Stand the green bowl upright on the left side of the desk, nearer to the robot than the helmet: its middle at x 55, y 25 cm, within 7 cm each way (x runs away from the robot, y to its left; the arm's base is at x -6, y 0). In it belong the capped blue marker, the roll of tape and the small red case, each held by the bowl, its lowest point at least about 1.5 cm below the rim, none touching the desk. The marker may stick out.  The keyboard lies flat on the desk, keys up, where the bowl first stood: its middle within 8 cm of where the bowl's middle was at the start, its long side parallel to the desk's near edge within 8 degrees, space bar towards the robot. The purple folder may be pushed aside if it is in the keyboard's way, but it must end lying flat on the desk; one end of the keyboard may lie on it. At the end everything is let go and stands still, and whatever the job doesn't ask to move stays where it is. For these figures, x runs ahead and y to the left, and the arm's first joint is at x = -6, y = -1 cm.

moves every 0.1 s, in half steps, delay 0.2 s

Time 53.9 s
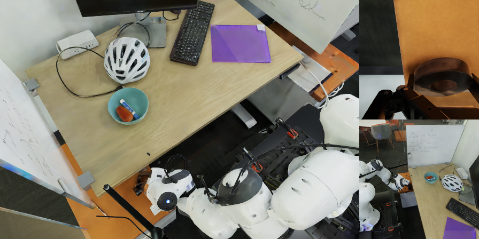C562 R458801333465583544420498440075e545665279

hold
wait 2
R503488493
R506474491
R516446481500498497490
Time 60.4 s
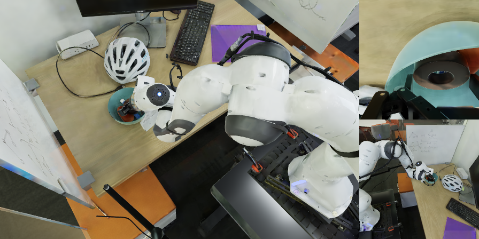C562 R447736396459583539428497431085e539610328

hold
hold
hold
hold
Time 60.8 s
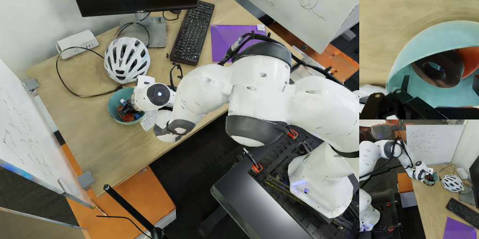C562 R448735396460583539428497431088e539610327

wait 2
R498486501
R498472501
R501440502
R504414502
R534400525499504496500
R564396546498506494500
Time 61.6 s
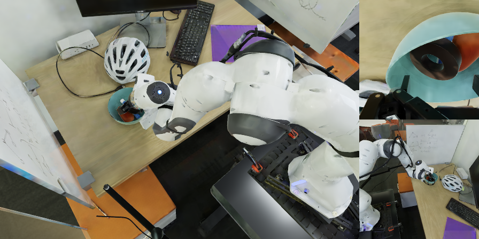C562 R447732397459582539428497431088e540608327

R601432575497510492500
R630470595496512491500
R644504609494514492500
R643520615494514492500
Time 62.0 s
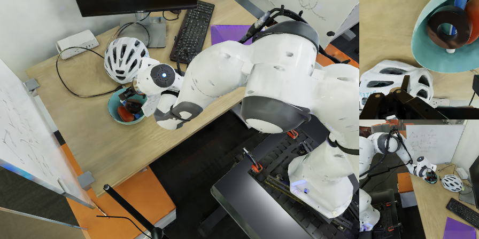C562 R452718403460582541424495435088e546597329

R634522611495514496500
R627520612496512498500
R623518609496512498500
R621516611496512498500
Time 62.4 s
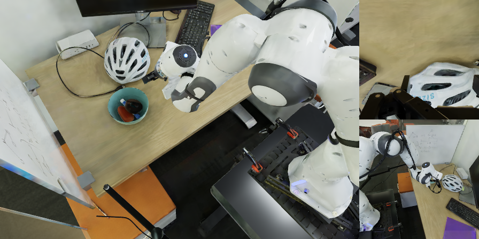C562 R475720422468584543417497445088e552593339

R621514613497514500500
R619514615497514500500
R619516615497514500500
R617516618497512500500
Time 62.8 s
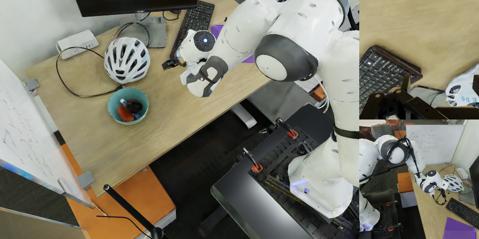C562 R498723443475586544411496455088e560592354

R616518624497512500500
R615520630497514500500
R614528632496514498500
R614534635495514496500
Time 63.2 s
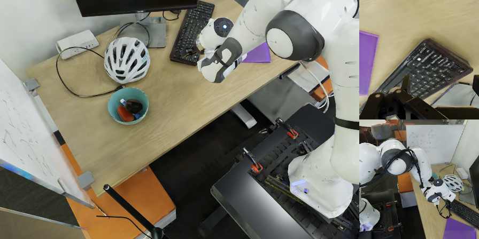C562 R517725457478587545407496464088e569593364

R612538636495514496500
R612540639496516498500
R613542641496516498500
R614544642496516498500
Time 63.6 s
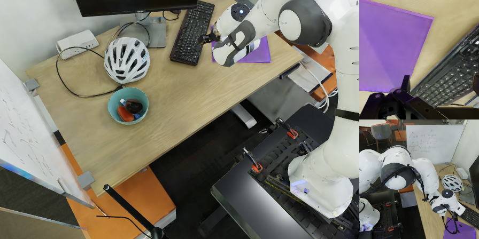C562 R537726475484588545403495474088e580595374

R615544644496516498500
R616544646496516498500
R615546647496516498500
R616546648497516500500
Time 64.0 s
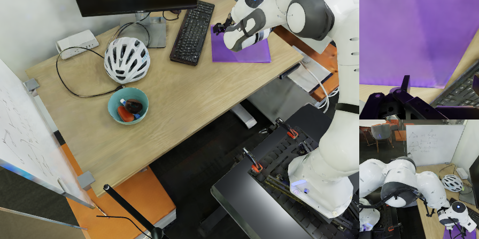C562 R557729493490589544401496485088e590602383

R612548646497516500500
R610550643497516500500
R588560626498514501500
R567568614501510502500
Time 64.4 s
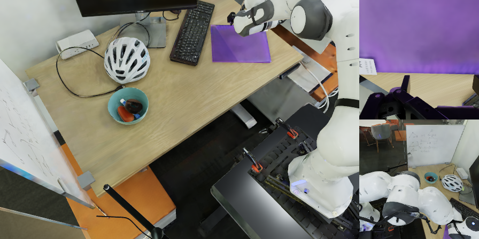C562 R580732514497591542400498497088e599615391

R534576584
R509580562
R496572539
R491560526
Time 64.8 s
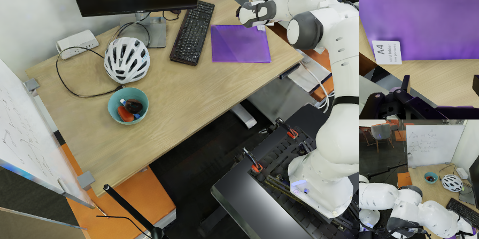C562 R591738527500591541400498503088e604631395

R494542519
R498528514
R498518511
R500516507
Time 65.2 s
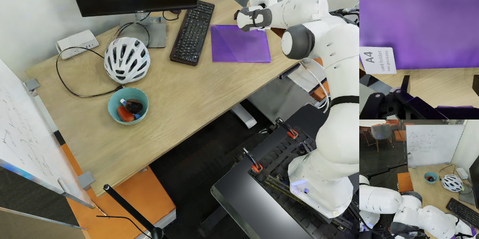C562 R590745530499590543400498503088e604641396

R501516504
R500518503
R501516504
R499510506
